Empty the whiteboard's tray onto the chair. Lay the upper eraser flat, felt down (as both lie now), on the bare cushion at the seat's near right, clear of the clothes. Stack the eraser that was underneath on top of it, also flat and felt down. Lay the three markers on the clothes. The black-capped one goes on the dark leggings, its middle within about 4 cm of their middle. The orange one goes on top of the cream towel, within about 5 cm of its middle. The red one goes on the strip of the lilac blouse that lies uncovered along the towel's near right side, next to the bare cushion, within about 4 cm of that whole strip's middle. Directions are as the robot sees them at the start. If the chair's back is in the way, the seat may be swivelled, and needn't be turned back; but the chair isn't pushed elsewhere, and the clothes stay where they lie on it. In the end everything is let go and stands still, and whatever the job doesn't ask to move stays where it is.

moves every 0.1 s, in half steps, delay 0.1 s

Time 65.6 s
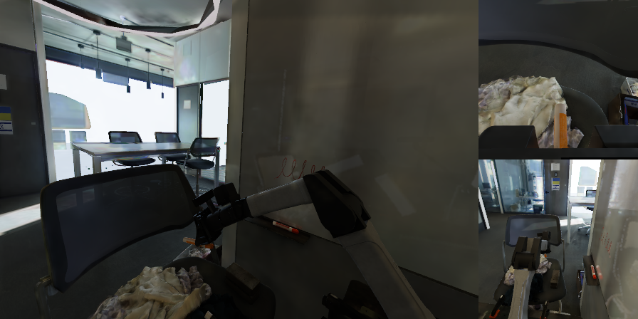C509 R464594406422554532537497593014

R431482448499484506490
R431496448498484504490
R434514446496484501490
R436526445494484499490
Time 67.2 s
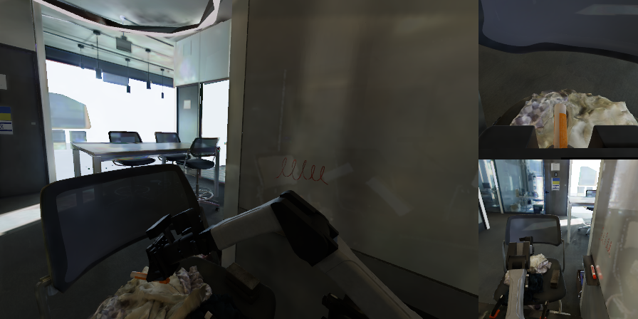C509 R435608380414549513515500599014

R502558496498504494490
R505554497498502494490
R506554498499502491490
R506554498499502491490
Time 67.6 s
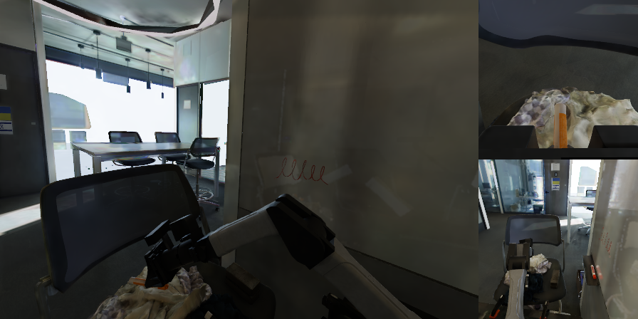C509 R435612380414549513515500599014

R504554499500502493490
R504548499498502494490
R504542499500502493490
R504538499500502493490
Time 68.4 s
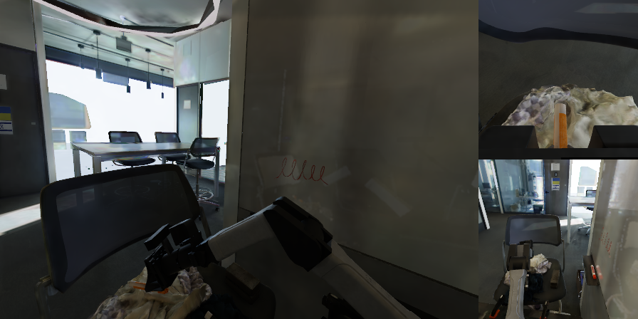C509 R435615380414549513515500599014

R503522498
R502506499
hold
R501496502
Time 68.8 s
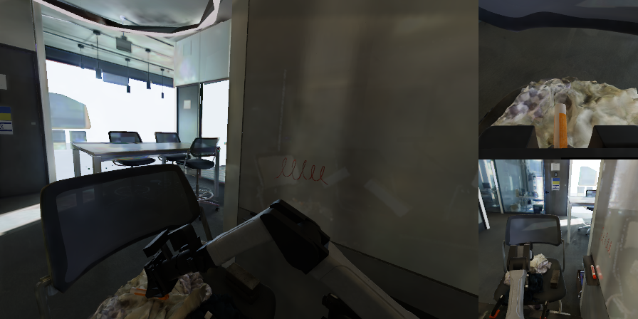C509 R435620379415552514516500599014

R501494502
R500494500
R500494500
R498494501
R498494501
R498494501
R498494501
R498494501501500502523
R498494501501500502523
R498494501498500501521
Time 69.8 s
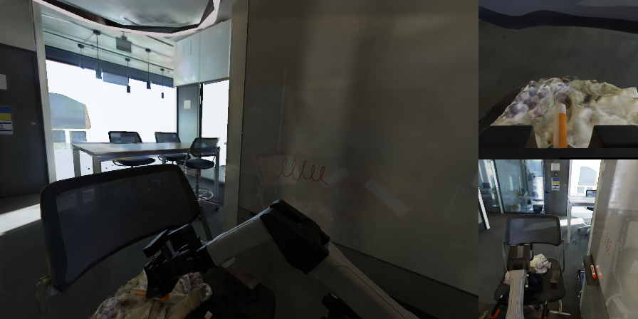C509 R436620379416552514516500599026

R500494500
R498494501
R498494501
R498494501
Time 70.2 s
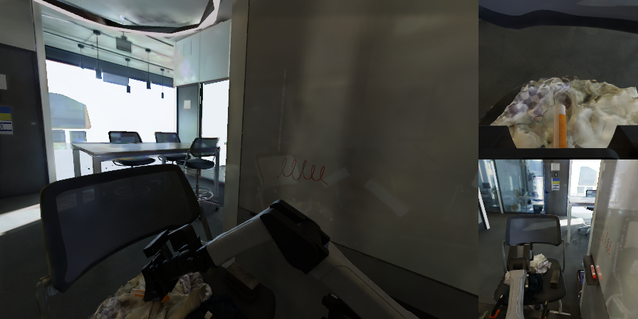C509 R436620379416552514516500599036

R498494501
R498466501
R498438501
R496406505
R494372509504502509500
R505360521508506512500
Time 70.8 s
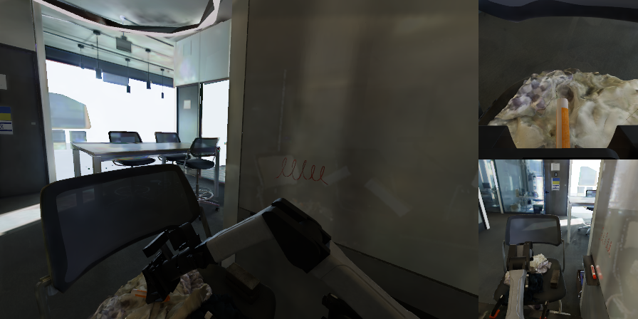C509 R438619378419558511516503599036

R517356532510510515500
R538376542511514512500
R565412553511520505500
R585452561509524499500
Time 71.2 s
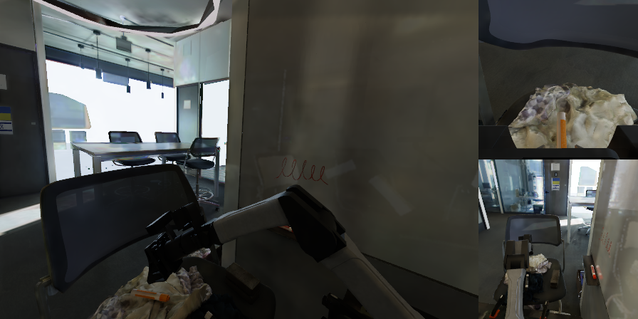C509 R440602379417554514517501599036

R592474563507526495500
R590474562507526495500
R584460559509526499500
R581446559511524502500
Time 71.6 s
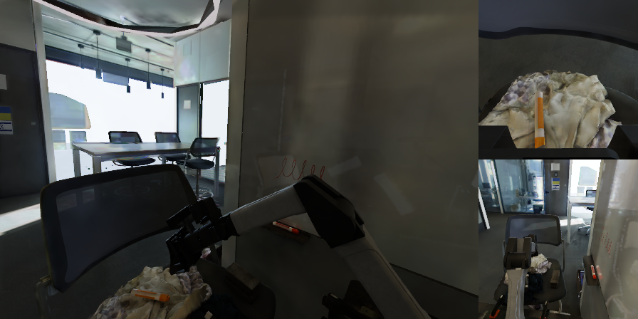C509 R455602386422558523528499596036

R581440559513524501500
R583444557513524501500
R585452558512524499500
R589460556511524498500
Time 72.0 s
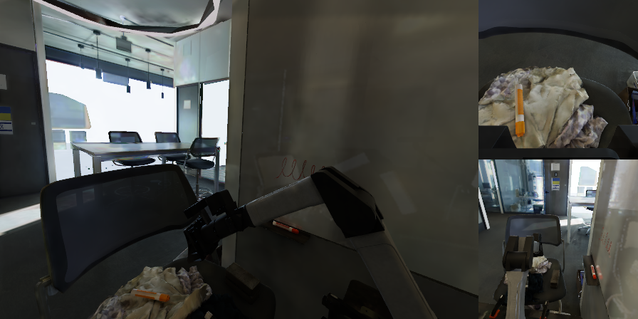C509 R466596392426558532538497593036

R589462556509522496500
R589462553511522495500
R591460552511522495500
R591462549511522495500
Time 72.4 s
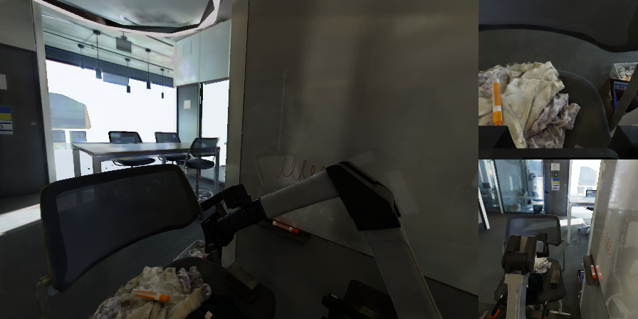C509 R479593400431559541547494588036

R594464550510522493500
R596466548510522493500
R595466547510522493500
R595466547510522493500
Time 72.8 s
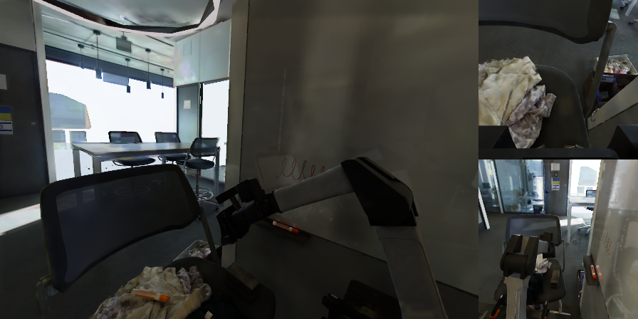C509 R492590406437560549556490583036

R594466545510522493500
R594468545510522493500
R595468544510522493500
R595470544508522494500
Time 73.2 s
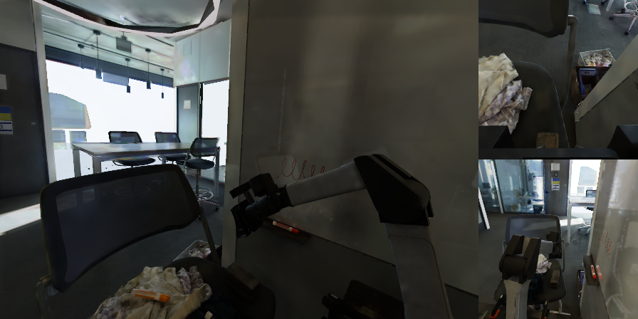C509 R504586413445561557564487576036

R596470541507522493500
R596470541509522492500
R593468541509522492500
R593466541510522493500
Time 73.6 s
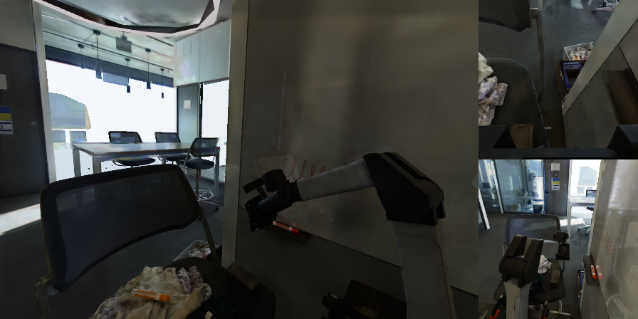C509 R518584420453561563571484569036

R594464542510522493500
R595462544510520493500
R595460544512520492500
R591460549513518494500
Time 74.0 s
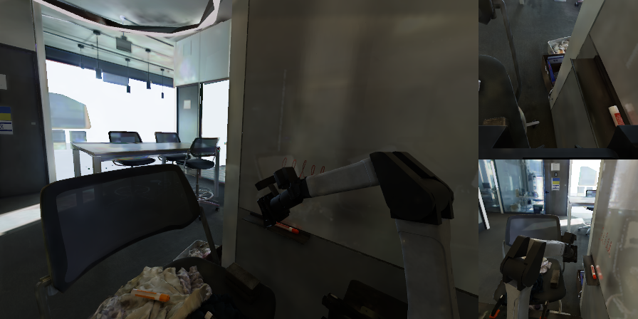C509 R531583425462563568577481561036

R587460552513518494500
R560460542512512497500
R550470541512508497500
R543484541511504498500
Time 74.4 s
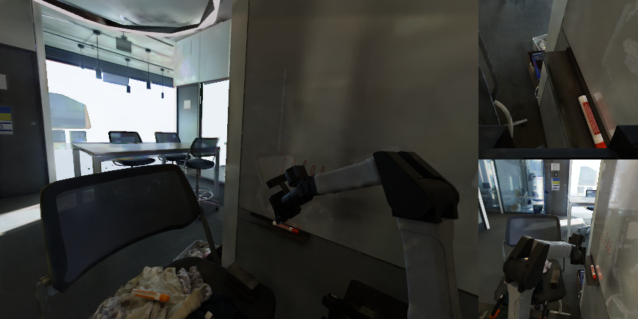C509 R543582431469563572581478554036

R544492543509504499500
R534494540509504499500
R525504536
R518510534
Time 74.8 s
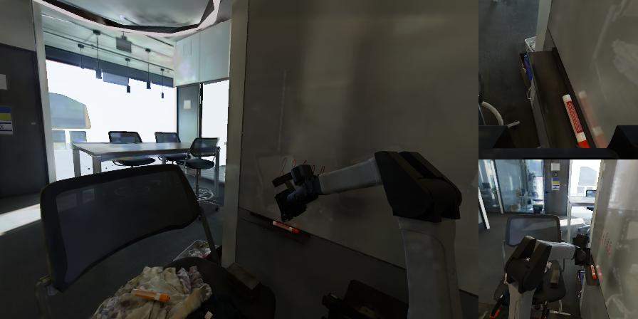C509 R549581434472561574582476551036

R520510533
R521508531
R519504531
R517502532
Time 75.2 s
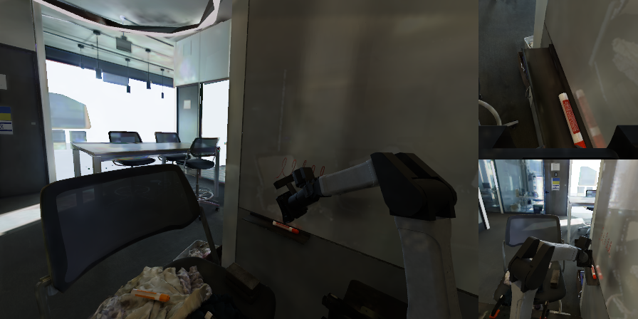C509 R551583436472561574582476551036

R516504530
R516504530
R512500525
R509498523
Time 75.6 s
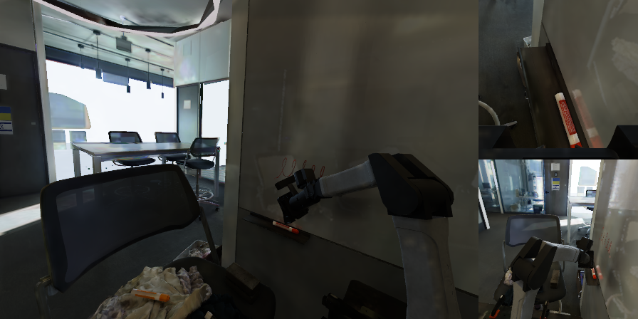C509 R553585438471561574582476552036

R507494522
R507494522
R507496522
R507494522
R507498514
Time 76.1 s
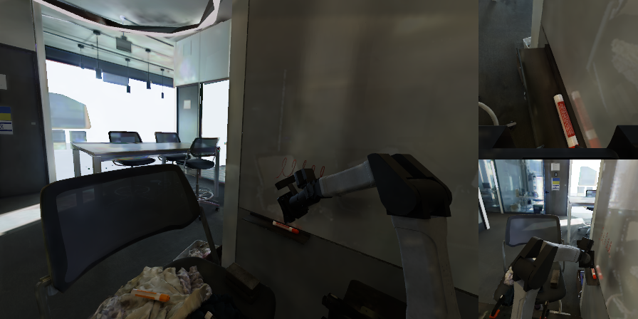C509 R553584439471560575582475552036

R506500508
R501500504
hold
hold
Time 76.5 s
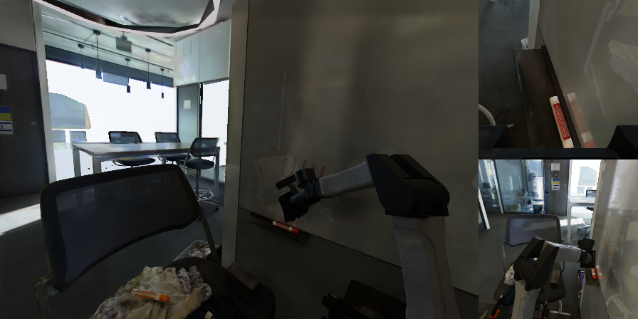C509 R554584441472560575582475551036

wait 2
R498516516
R498530533
R499530527
R502536521
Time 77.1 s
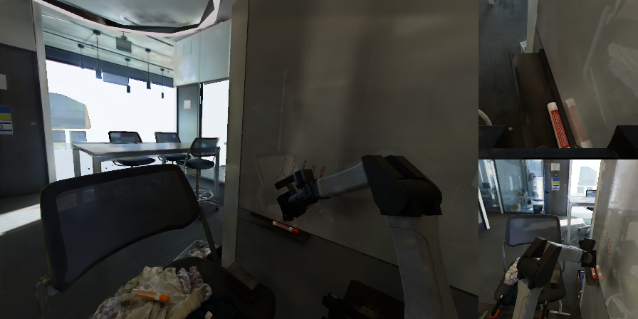C509 R553586444471559576582474551036

R500530522497502499500
R499522523
R500524517
R501524512
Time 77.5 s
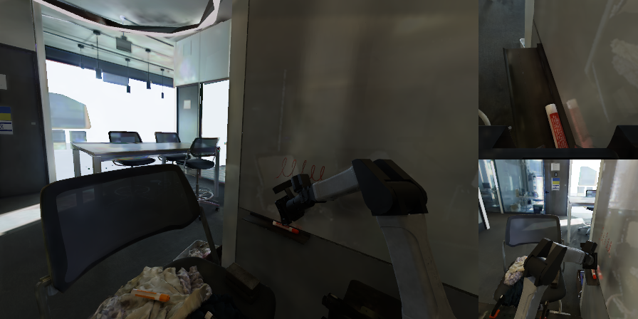C509 R552592448472560575582475551036

R501522509
R503516505
R502514503
R503514505
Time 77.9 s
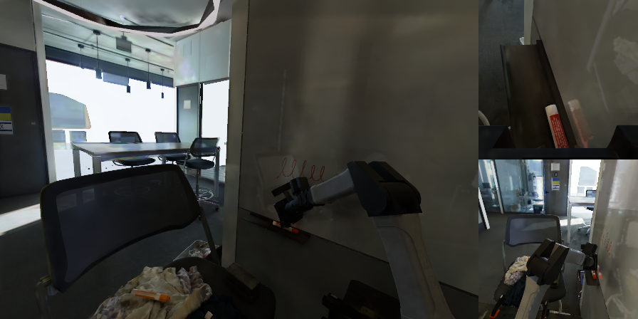C509 R552595449472560575582475551036

R503518505
R502520503
R504516502
R503510501
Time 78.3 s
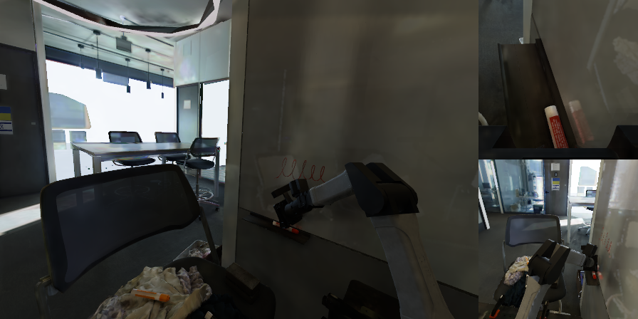C509 R552597450472560575582475551036

R502506499
R503504501
R504504499
R504504499
R503504498
R502504499
R502504499
R502504499
hold
R502504499500502500488
R502506499500502500488
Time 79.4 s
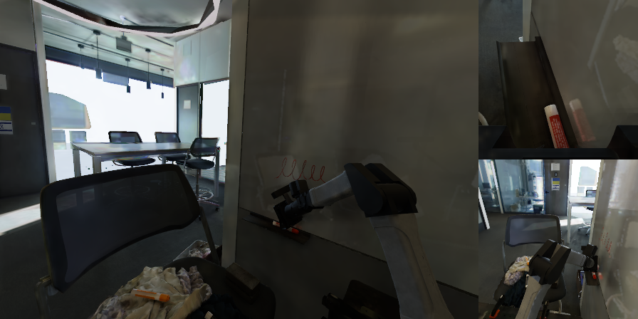C509 R552597451472560575582475551031

R501508497500502500495
R501512494
R500514493497500499478
R502516492496500501481
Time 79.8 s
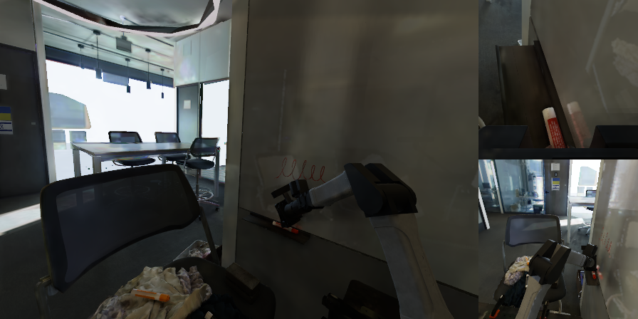C509 R552597452472558576582474550016

R500516490494500499488
R502516489494500499488
R502516492494500499488
R499506488
R497494485
R497476478
R497458471
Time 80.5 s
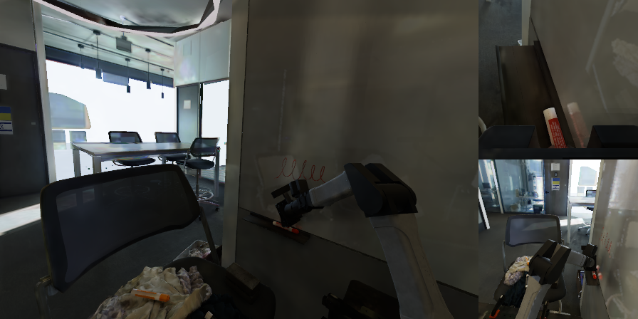C509 R552597451472558576582474550013

R495440465
R491420465
R490422478508500502490
R492424491512500504490
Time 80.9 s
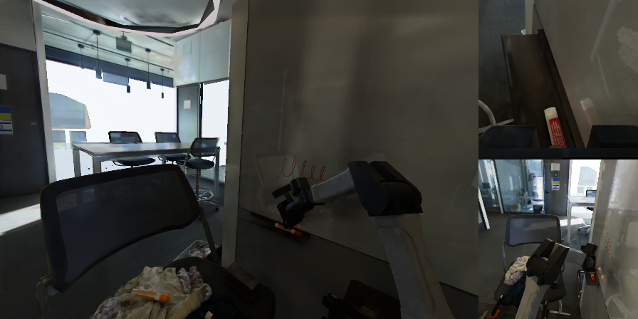C509 R553596446473564572582477552013

R489432495512500504490
R489440495512500504490
R489442495511500502490
R489444495511500502490
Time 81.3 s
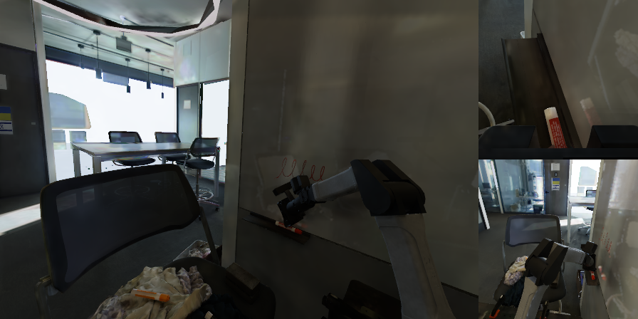C509 R554594446473564573583476551013

R489450495509498503490
R489466495507498503490
R492488496
R495506496
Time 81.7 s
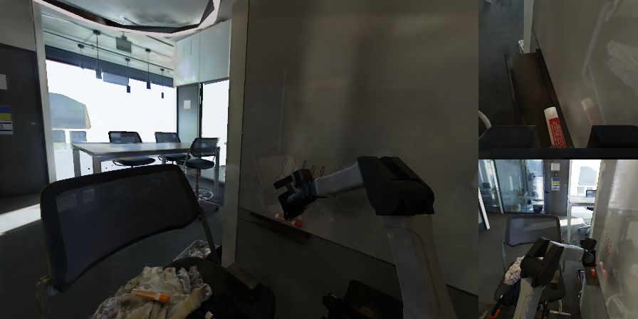C509 R553586446473559576583475550013

R498510497
R501510497
R502510499
R500508500
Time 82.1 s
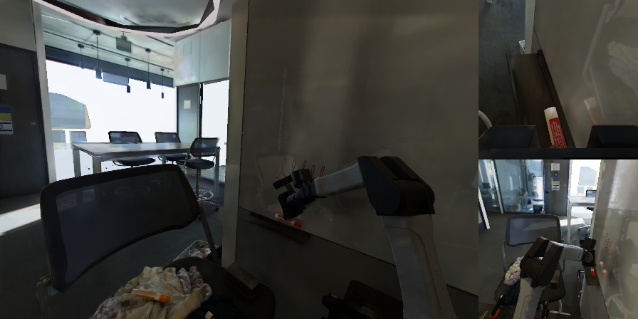C509 R552586446472559576583475550013

R500506500
R500504500
R500506500
R500504500
R500504500
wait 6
R479504483498498501490
R458502466497498502490
R439500452495496503490
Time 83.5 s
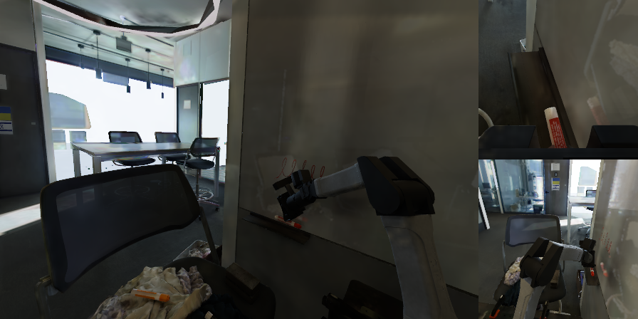C509 R551588444472561574583476551013

R430482451499496506490
R435468450501498509490
R440462451501500509490
R440466454501502509490
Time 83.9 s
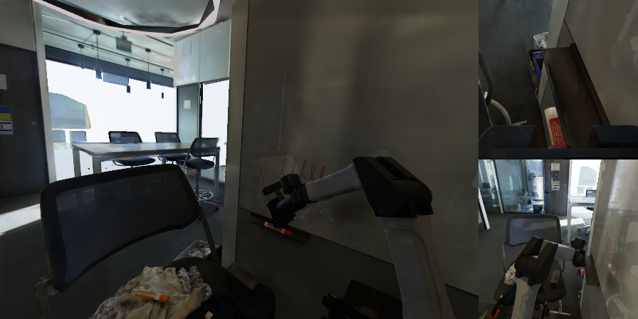C509 R539591436468563570580479556013

R438474455500502507490
R436484456499502506490
R437486458497502507490
R436488463497502507490
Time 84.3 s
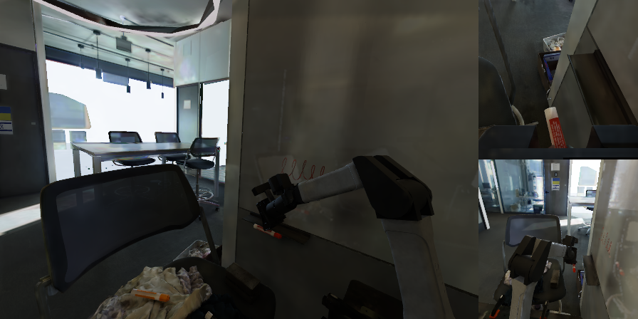C509 R526590428464564568580483558013

R434490467497502507490
R432492474498502508490
R426496480498500508490
R422500485497500507490
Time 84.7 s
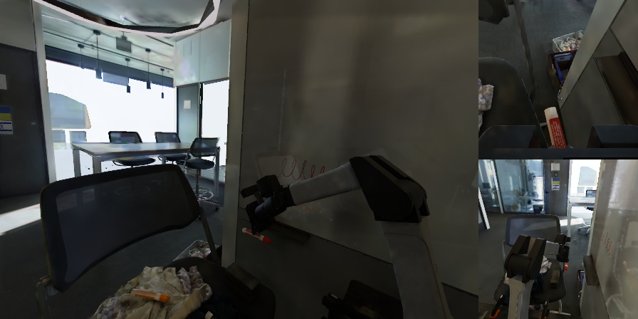C509 R515590421461564566579486560013

R418504490497500507490
R419508487496502505490
R419510487496502505490
R420510489497502507490
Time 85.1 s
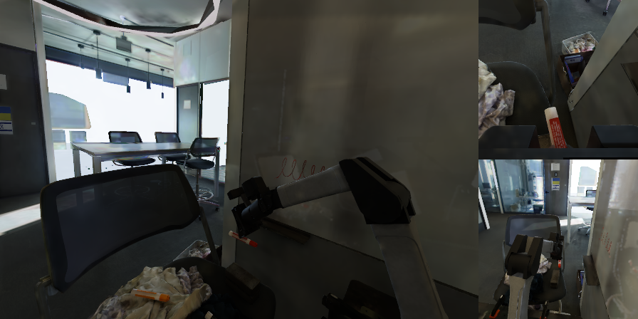C509 R502592416458565563577490562013

R418510490496500508490
R419510487496500508490
R417510489496500508490
R418516486496500505490
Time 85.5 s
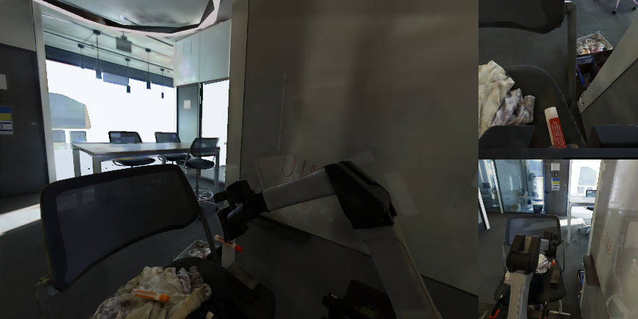C509 R489594412454565561576494564013

R416520487496500505490
R421528486496502505490
R423534487496502505490
R432546488
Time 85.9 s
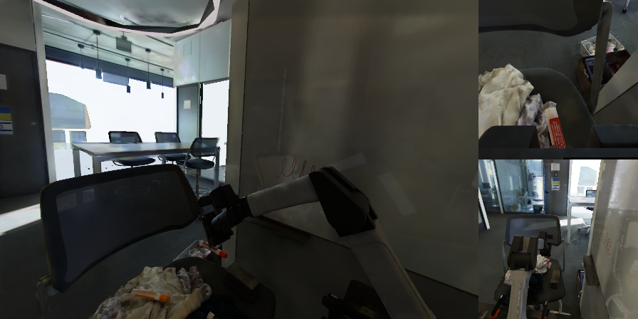C509 R476598408452566558575497566013

R437554492498502504490
R449566496
R457568500
R472548505
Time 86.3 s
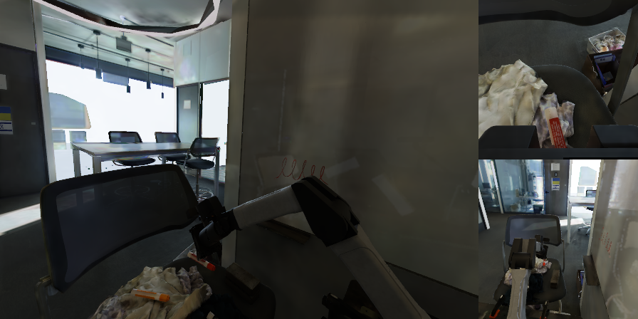C509 R468608405451566556575499567013

R476542507
R477534509
R476536507
R477536506
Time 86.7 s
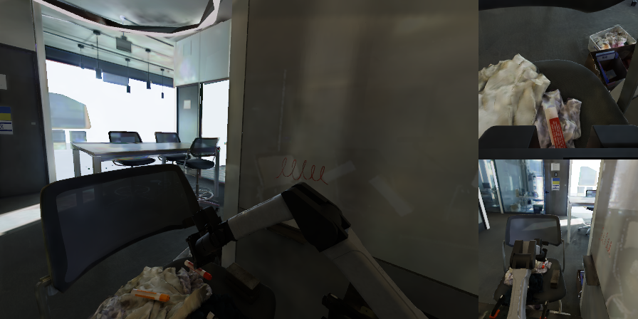C509 R466616404451566557575499566013

R482532505
R484526508
R485518510
R487518509
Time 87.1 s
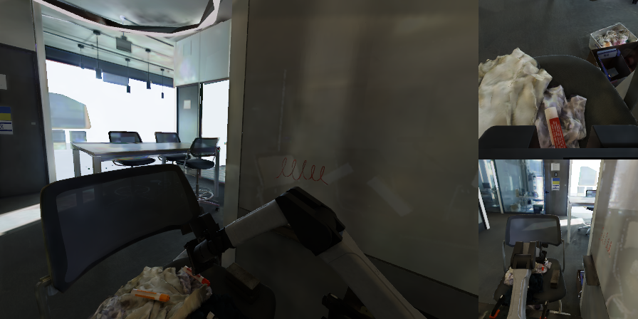C509 R465620404451567557575499566013

R488522508
R490528507
R492526506
R493522505
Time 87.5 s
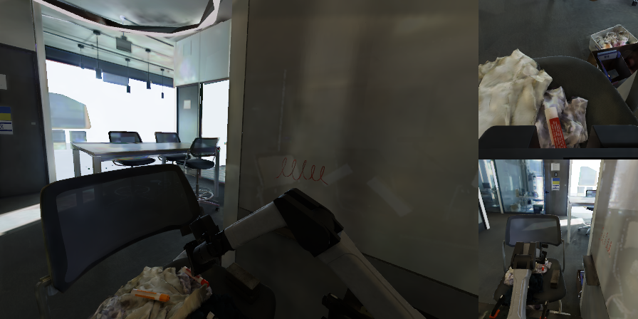C509 R464622404451566557575499566013

R493516505
R493514505
R493514505
R493514505
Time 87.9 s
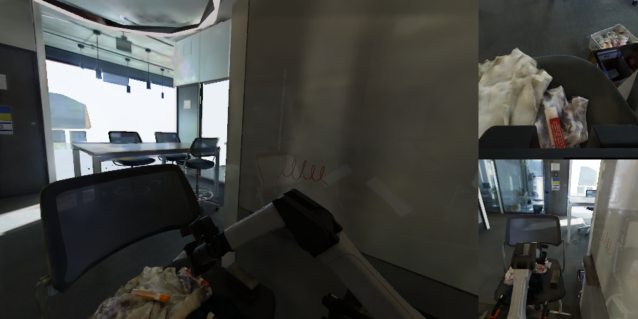C509 R464623404451566557575499566013

R494512502
R494506502
R496504501
R494504499
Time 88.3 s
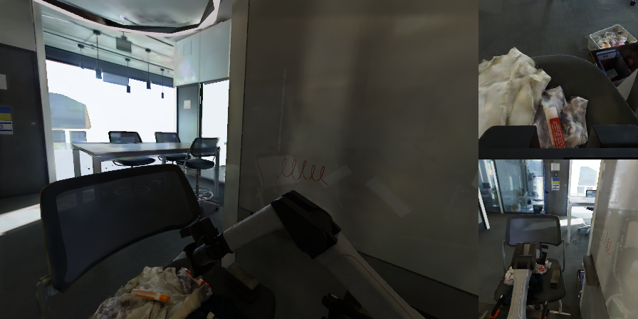C509 R464624405451565558576498565012

R496504498
R498502497
R498502497
R498502497
R498502497
R499502496
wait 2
R501502497498500501525
R501502497500500500525
